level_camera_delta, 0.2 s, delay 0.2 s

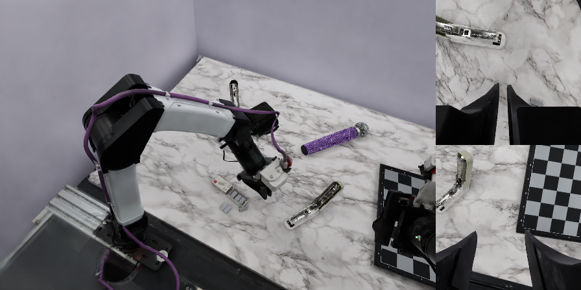R 343 531 209, 16 68 72, 98 0 -21, 59. L 122 642 339, 54 64 -55, -76 10 -64, 10. Camera 726, 0 79 61, 100 1 0

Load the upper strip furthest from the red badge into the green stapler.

R500500500500500500501 L485510494524512520496
